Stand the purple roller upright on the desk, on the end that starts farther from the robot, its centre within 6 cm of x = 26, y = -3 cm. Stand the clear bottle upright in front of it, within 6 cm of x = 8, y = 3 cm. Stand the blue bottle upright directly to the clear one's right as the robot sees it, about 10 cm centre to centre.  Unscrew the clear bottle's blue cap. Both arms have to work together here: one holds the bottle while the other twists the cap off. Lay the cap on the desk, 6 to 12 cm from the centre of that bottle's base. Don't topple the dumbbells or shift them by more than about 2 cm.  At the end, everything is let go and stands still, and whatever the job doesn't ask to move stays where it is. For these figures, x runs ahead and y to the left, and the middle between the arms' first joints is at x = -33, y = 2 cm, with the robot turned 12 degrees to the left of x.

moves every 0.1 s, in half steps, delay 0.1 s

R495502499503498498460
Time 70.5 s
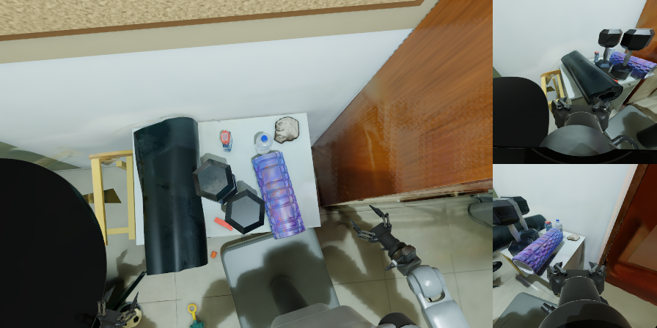C581 R603809255458557570584497554090e662744116 L391811189521558579597500474089e449765082

R490506499508496498460
R476514496515490493467
R467522492522486489486
R450528486529480487500
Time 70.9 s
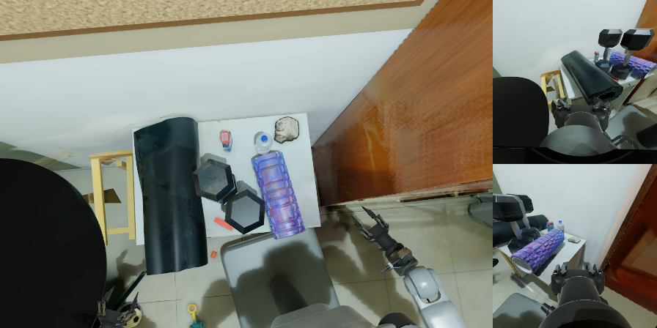C581 R600810255456551574580485558048e662744116 L391811189521558579597500474089e449765082

R439534481536478485500
R433536475536474483500
R432534473538474482500
R432526469537474480500
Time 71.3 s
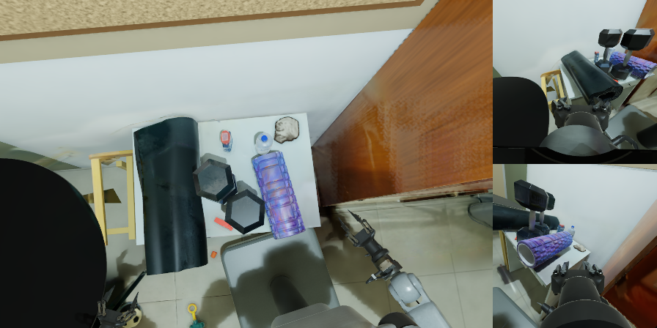C581 R587816251448536577564457563047e661748116 L391811189521558579597500474089e449765082

R433524463536472478500
R436516459538472477500
R438516456538474477500
R437512454536474478500
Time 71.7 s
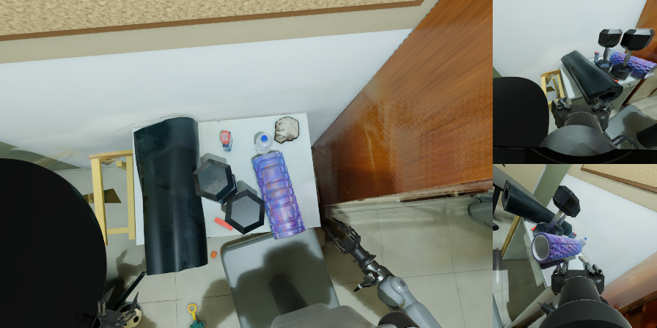C581 R574819242437525574541430558047e659753116 L391811189521558579597500474089e449765082

R438510456537474480500
R439508457540474481500
R442512458542474481500
R443512464544474483500
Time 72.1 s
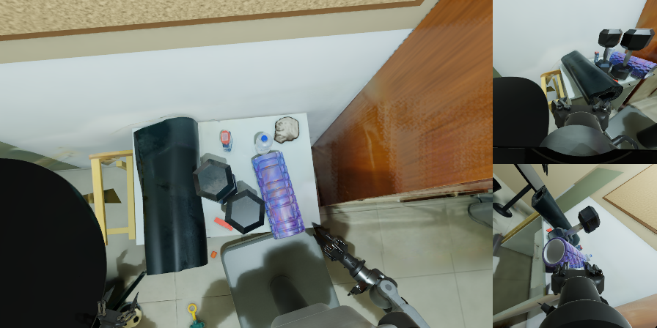C581 R562821233426514566519410540047e656759117 L391811189521558579597500474089e449765082

R442516470543474486500
R442514474542474489500
R445516479539474488500
R453512491532478490500
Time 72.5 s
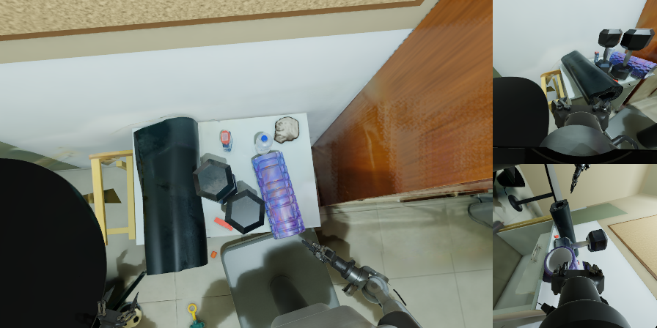C581 R551824227416504554504401513047e654768122 L391811189521558579597500474089e449765082

R460510499526482493500
R471506506519490496500e478536513
R478504511511494498500e471530499
R490498511
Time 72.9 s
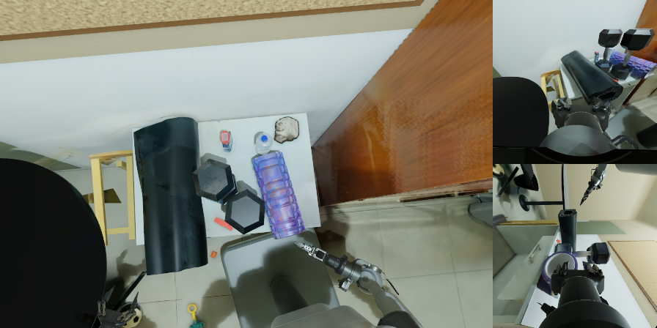C581 R545826227411500546500400500047e653774127 L391811189521558579597500474089e449765082

R498498508
hold
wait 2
R495498510
R490498518
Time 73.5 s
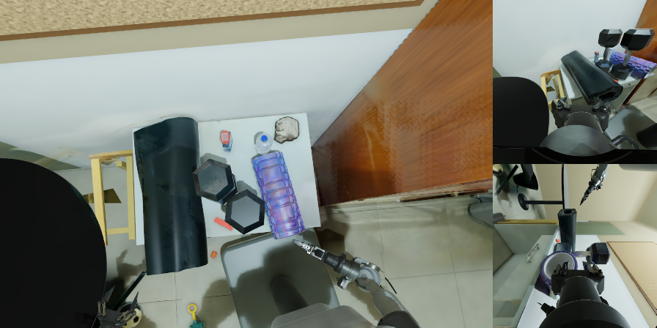C581 R544825228411500546500400500047e651777128 L391811189521558579597500474089e449765082

R480498536
R470498546
R473496540
R482496527
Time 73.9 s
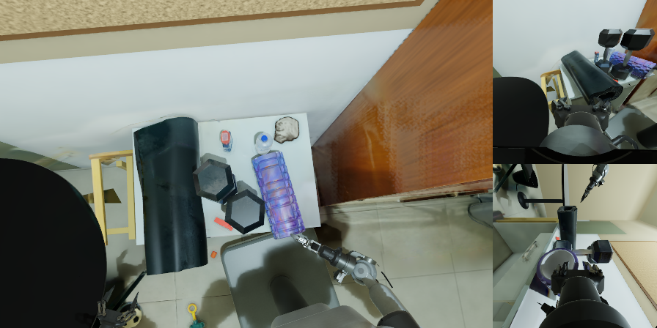C581 R540825236412500547500400499047e648781130 L391811189521558579597500474089e449765082

R491500512
R496500505e489506497
Re491502494
hold
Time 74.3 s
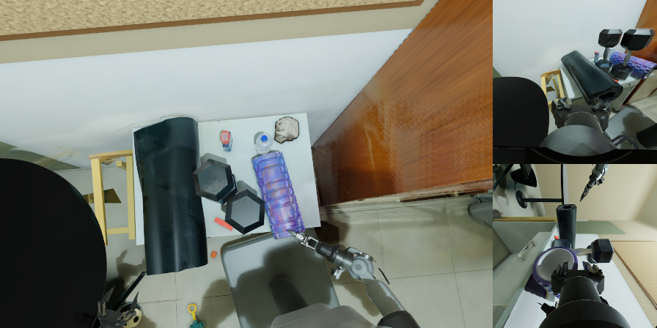C581 R539825237411499546500400499047e647783132 L391811189521558579597500474089e449765082

hold
hold
R500500500499500498460
R500500500500500500460
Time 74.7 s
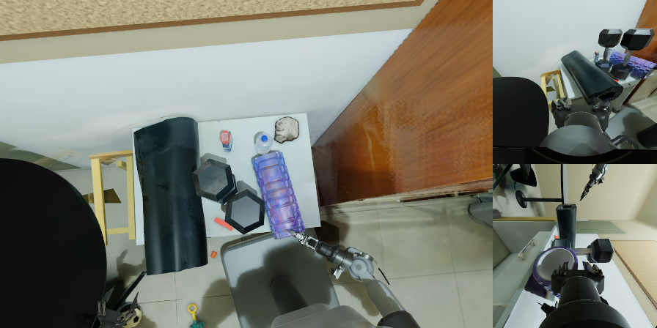C581 R539825237412500547500400500036e646783131 L391811189521558579597500474089e449765082

R499496498500500500465
R500498500500500500482
R500498500500500500484
R500498500500500500485
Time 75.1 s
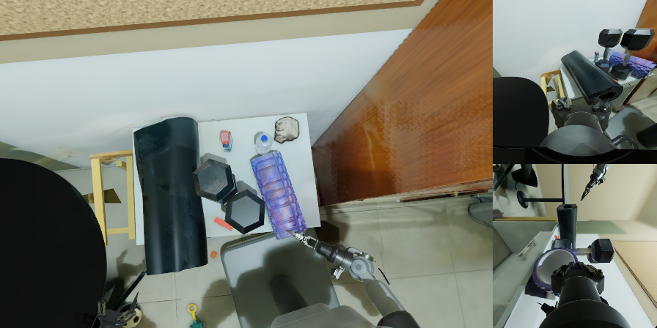C581 R539825237411500546499400500016e646783131 L391811189521558579597500474089e449765082

R500498500500500500485
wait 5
R500496500
R502492499497498499490
R506478499493496500490
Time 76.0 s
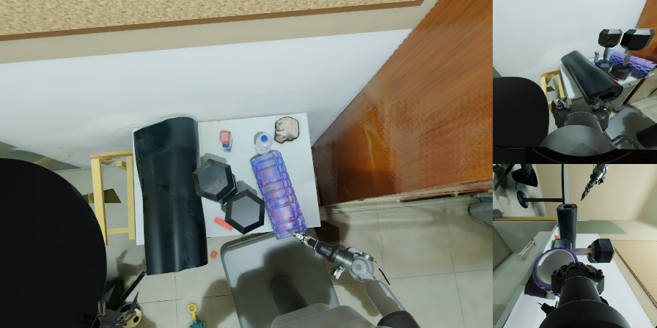C581 R539825237411501546499400501015e647782131 L391811189521558579597500474089e449765082

R511468498489496497490
R521450497482492494490
R531436498480488494490e587436536
R544418506475482489490e623412575
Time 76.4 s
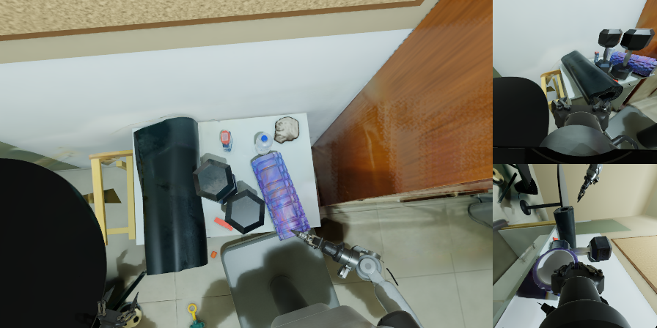C581 R543816238410508543497401514015e655775134 L391811189521558579597500474089e449765082

R548412510472474484490
R539404518471472483490
R529404529470476481490e608358652
R505412535471484480490e584364655
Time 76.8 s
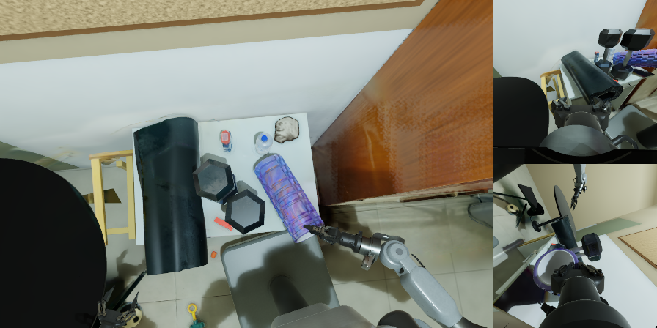C581 R552798243407525526486408538014e675756152 L391811189521558579597500474089e449765082

R482424532470488478490
R459430532470500481490
R444432539470510481490
R435440539472520484490
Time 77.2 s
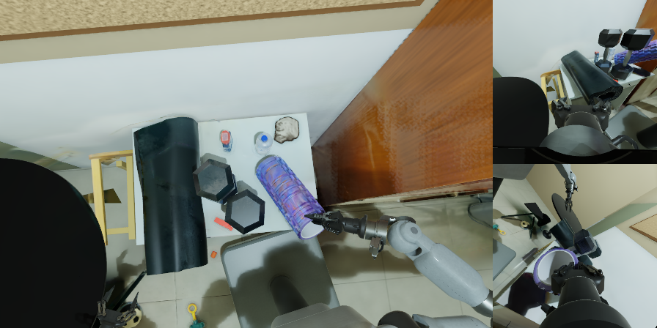C581 R547784252412543520477424561014e683738178 L391811189521558579597500474089e449765082

R433446540477524488490
R455448549479528492490
R472448559480530494490
R496452579484536496490
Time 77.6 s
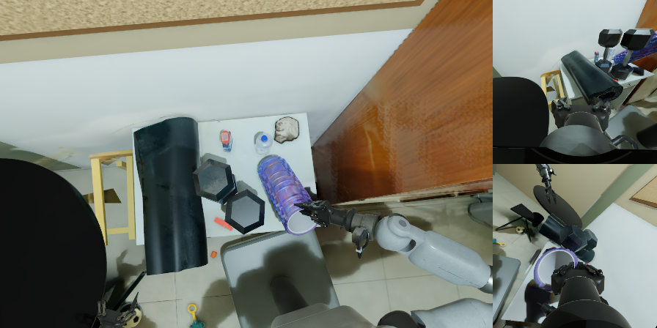C581 R539776261421553529489440579014e681726198 L391811189521558579597500474089e449765082

R514456592485538498490
R524464602486542499490
R526470606487542501490
R522476606488542503490
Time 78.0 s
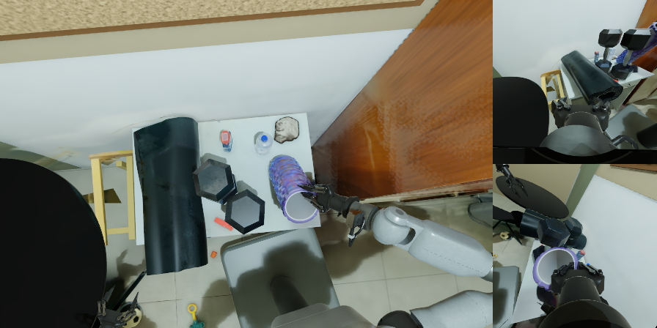C581 R543772278432560542514453587014e677717208 L391811189521558579597500474089e449765082

R519476605488544503490
R522480601489546504490
R524484593488544507490
R523490584489546509490
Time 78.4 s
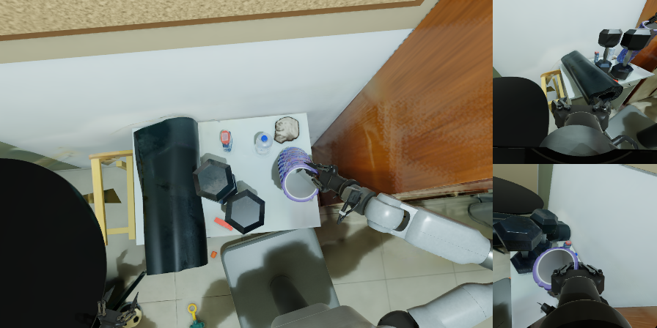C581 R548771297446564555544465583015e671708217 L391811189521558579597500474089e449765082

R524496579487548510490e459448544
R520500565488548512490e457446540
R520500553491548512490
R524506544492548514490
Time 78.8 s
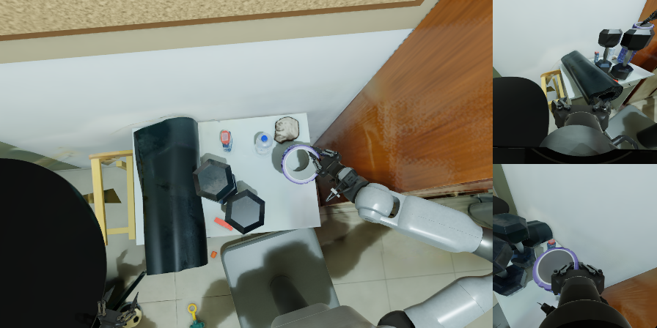C581 R554773309463566565574478564014e664702225 L391811189521558579597500474089e449765082

R527512537491548517490
R534514526491542517490
R538516517491536517490
R537516508492526514490
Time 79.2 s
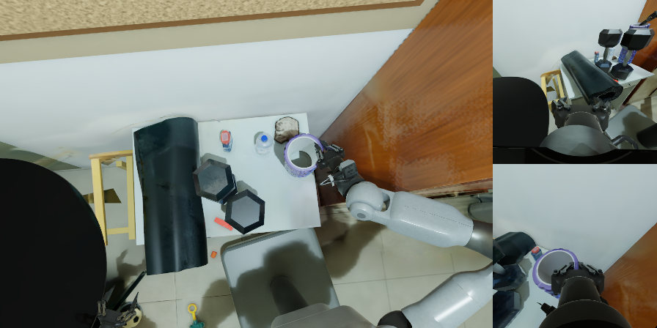C581 R561775315476567571592492539014e661701228 L391811189521558579597500474089e449765082

R534514503495520510490
R528512500496514509490
R520510498497508507490
R513508499498506504490
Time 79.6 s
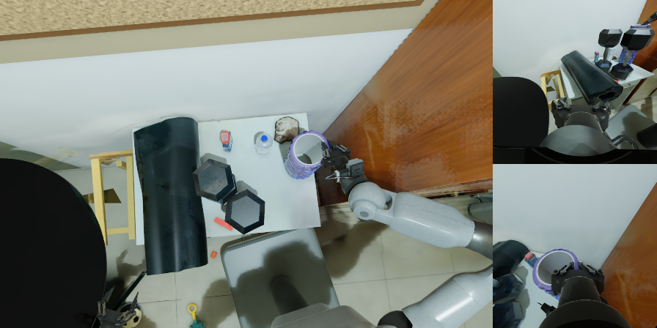C581 R566776316480567571596498529014e663703227 L391811189521558579597500474089e449765082

R508506498
R503506498
R502504499
R502504499
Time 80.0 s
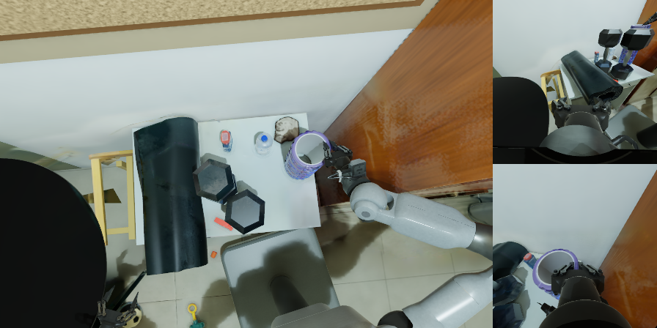C581 R567777315480567571596499527014e664704226 L391811189521558579597500474089e449765082

R502504499
R502504499
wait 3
R500502500500500500533 L509498504499502498500
R500502500500500500533 L518496510498504497500
R500502500498500501528 L541492522496508493500
R500508496498500501510 L561490531492512491500e477462493
R502492496 L587486543491516489500e471454494
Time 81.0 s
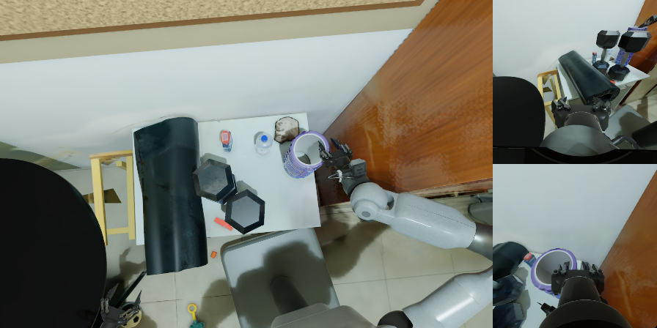C581 R567778315480567571596499527046e664704226 L398809193527559576595495471089e447763082

R501476497 L603488550488518488500
R496450498504496495500 L615490555489520486500
R493430497509494492500 L617488555492520486500
R477422505516486483500 L617490555494516490500e471474513
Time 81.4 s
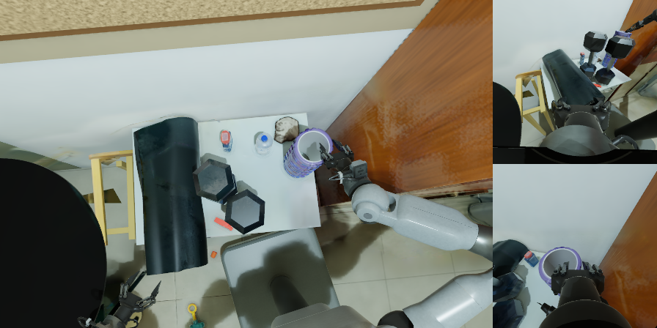C581 R568772313481567572596496529046e664702226 L419807203541561568590483460089e441757083

R466428509521478476500 L620492556495514491500e469474514
R451444516525470468500 L625500548495514491500
R443460518525466464500 L626504546498512492500
R436482518521464462500 L626504546502508496500
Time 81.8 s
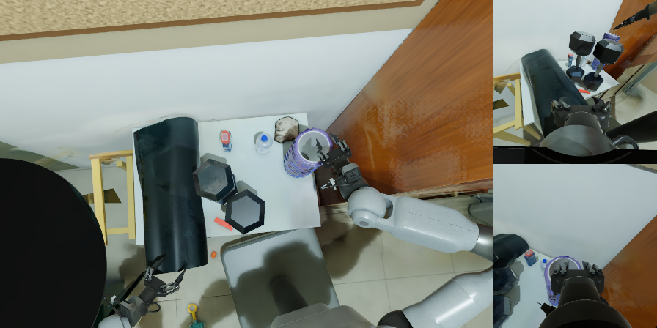C581 R560762315480560577584470545046e658696229 L442807214549560563586476455089e437755086

R434492521519464463500 L627506545503504498500e486494511
R430506516512462462500e434438526 L630508541e484488512
R427516511508460463500e426428521 L632516533502502496500
R426516509503458463500 L632516533505500497500
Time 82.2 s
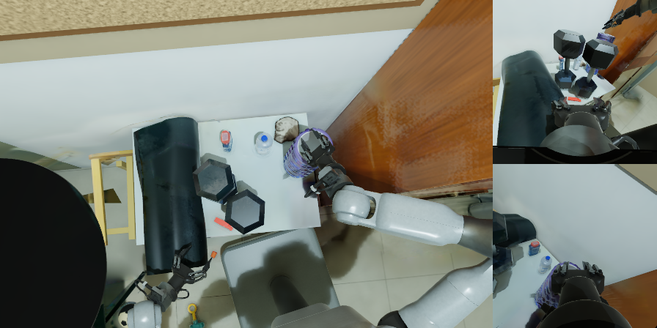C581 R546764318474559576558447561046e647687234 L465809223550558564586477454089e434755090

R425522503494458464500 L630514534505498497500e477504532
R427532502484462470500e404432511 L632512533504498495500e466500544
R425536503476466472500e387428510 L631516528502498496500
R437542512470472474500 L629516527504496495500
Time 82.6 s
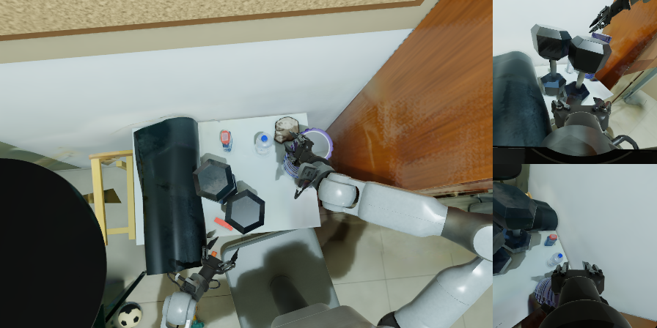C581 R532773315468575558526448581046e630677238 L489813230548556568588477457089e432760097

R443546518464478480500 L623510529504496495500e512570551
R459562529457490486500e373496533 L602508522501496495500e508556551
R469568537453496488500e361518537 L583506518502498496500
R481572549456502489500 L556506511
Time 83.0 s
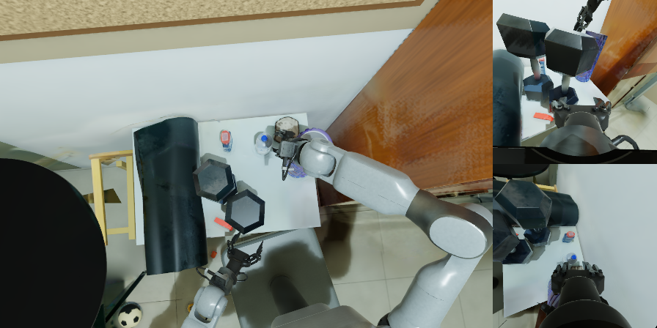C581 R523785317472592527512475596046e608676244 L509816235546554571589476460089e433771105

R483576550458506493500 L536502509e494510525
R488576542469506495500 L515500505e473486525
R488570535482506497500 L504500500
R488550519490504499500
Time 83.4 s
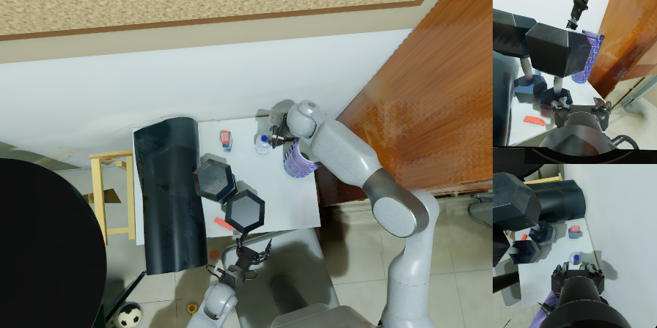C581 R521799324476597505515498599046e591688252 L513816236547553571588475460089e433773109

R490534511 Le476478514
R492512507 Le478480513
R495502503
R495496503
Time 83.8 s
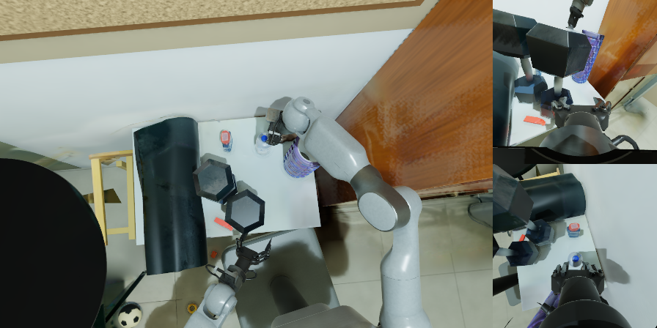C581 R520804325476597503516500599046e587694254 L513816236547553571588476460089e430771111

R495494503
R495494503
R495494503
R497496502
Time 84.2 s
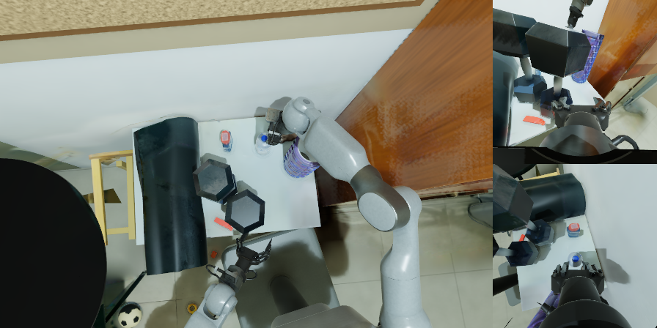C581 R520804325476597504516500599046e587694254 L513816236547553571588475460089e431771111

R497496502
R498496501
hold
hold
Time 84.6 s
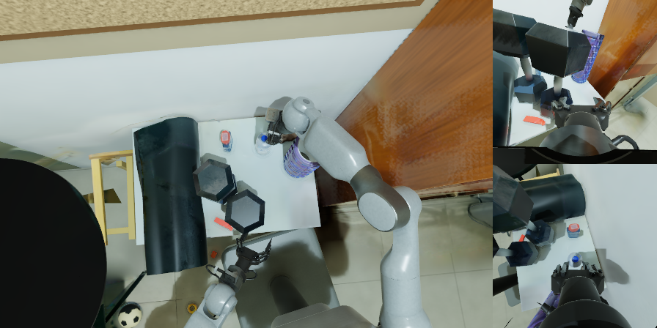C581 R520803325476597504516500599046e587694254 L513816236547553571588475460089e430771111

hold
hold
R498512501
R496522500
R492542498
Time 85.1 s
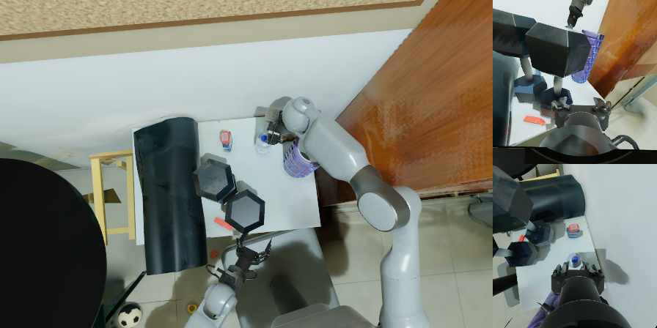C581 R520805326476597504516499599046e586696254 L513816236547553571588475460089e430771111

R488558496
R490552495
R492538495
R495516499
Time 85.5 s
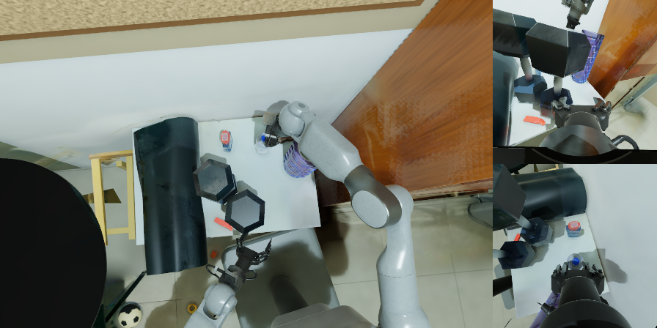C581 R518813326476597504516500599046e585700255 L513816236547553571588475460089e430771111

R497508499
hold
hold
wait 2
R499502498500500500460
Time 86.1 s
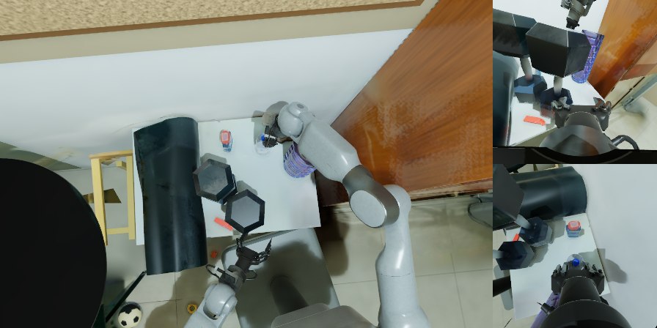C581 R518814326476597504516500599046e584701255 L513816236547553571588475460089e430771111

R500500500500500500460
R500500500500500500466
R500500500500500500478
R500500500500500500478
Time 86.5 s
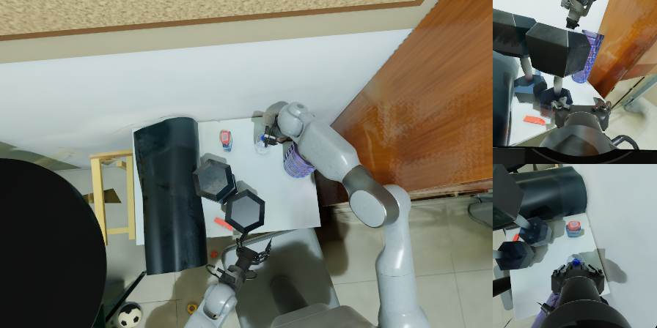C581 R518814326476597504516500599023e584701255 L513816236547553571588475460089e430770111

R500500500500500500478
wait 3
Le490490506
R499488498 Le484484512
R499478498
R500458484
R502440473503498501490
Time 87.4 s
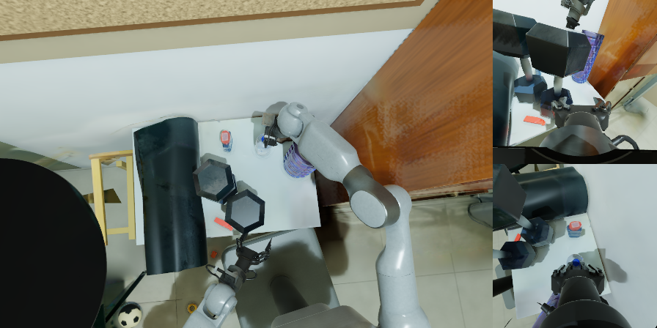C581 R518812324477597504516500599023e586697254 L513816236547553571588476460089e428769112

R503440440501494502490 Le479480515
R507448414501492502490 Le476476519
R512470385498492501490
R516486376500494500490e551426465
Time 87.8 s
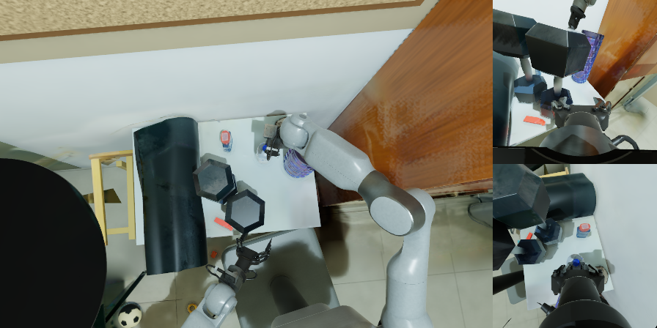C581 R518804308476597503511499599023e594685250 L513816236547553571588476460089e426767114

R530498376500504500490e550430463 L510502501499496498500
R543502381500510500490 L518502503e499508517
R559500389500524500490 L546508507500496500500e517538527
R568496391498534501490e558442453 L559514513502494503500
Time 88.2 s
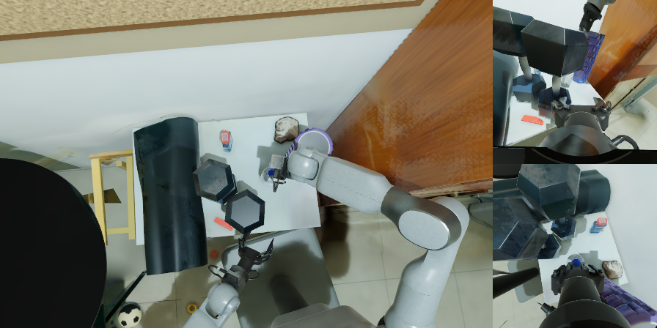C581 R526806285477597506520499598023e603673243 L516817238544553572590477463089e430773116

R562492395498540501490e538438447 L586532518507496508500
R561494404502542499490 L591548527510498513500
R549506419502536499490 L582562535509502518500e556572569
R537518426500530500490e500474477 L560566545509504523500e540552581
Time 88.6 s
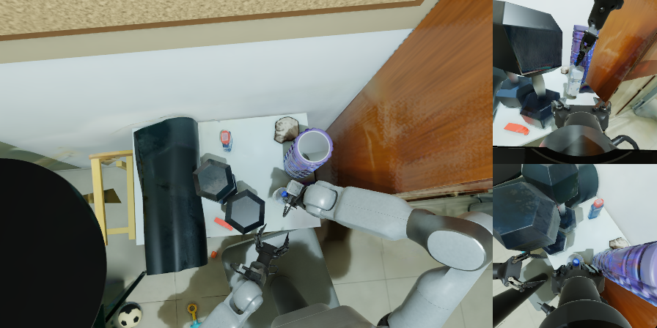C581 R537806266479597512547499588023e610665237 L533824243538552577592487463089e441788125

R524526451500520500490e484488493 L539566561506506522500
R518532468499510498490 L532568565500506516500
R509530488 L520554560500502512500
R505528492499502498490 L515544547501500506500
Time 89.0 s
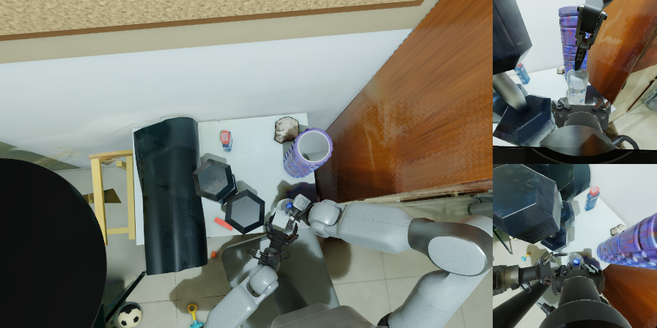C581 R540811259479597514556500583023e609664236 L540835256534554577592498461089e449796139

R503520498 L510530532e495496550
R502512499 L505524520e485490544
R501504502 L501514513
Re508508505 L497512507
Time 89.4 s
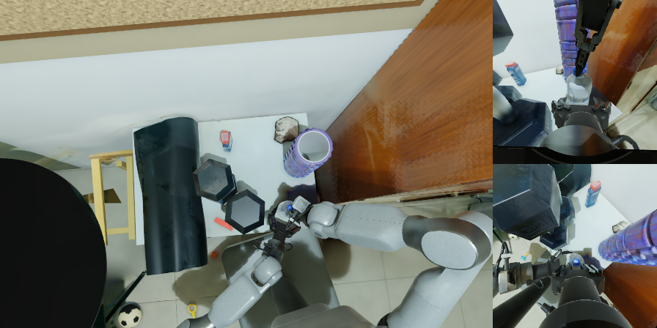C581 R540814258480597513556500583023e608666238 L542840260533554577592500461089e450797146

Re509506504 L500504504
L499504503e489492516
Le488492514
L495504499
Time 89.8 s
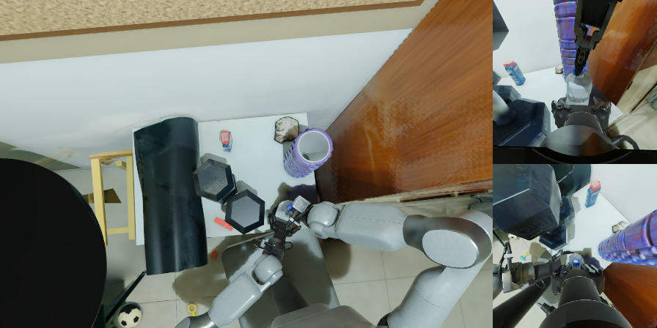C581 R540814258480597514556500583023e609666238 L543840261534553577592499460089e450796147

L492506498
L493504500
L496502500
hold
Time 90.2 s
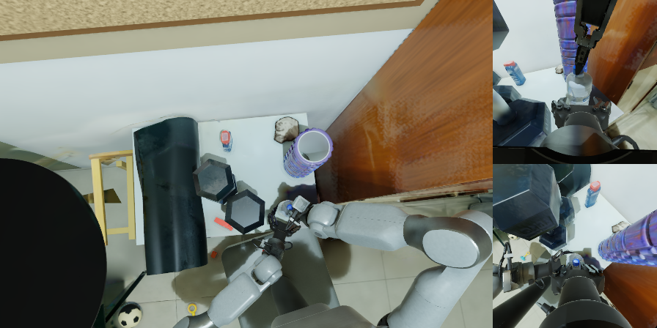C581 R540814258480597514556500583023e609667238 L542840261534554577592500460089e449796148

hold
hold
hold
L500500500498500501460
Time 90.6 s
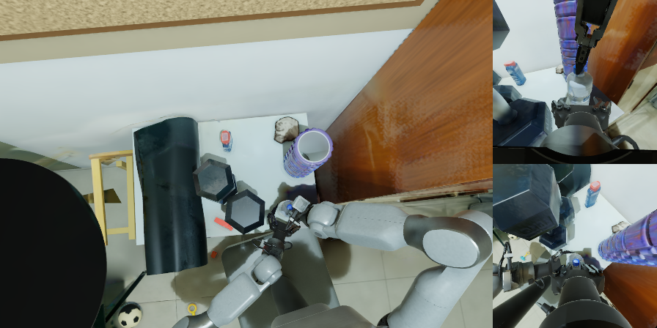C581 R540814258480597514556500583023e609667238 L542840261534554577592500460089e449796148

L500500500498500501460
L503498501500500500460
L503498501502502499460
L503498501500502500460
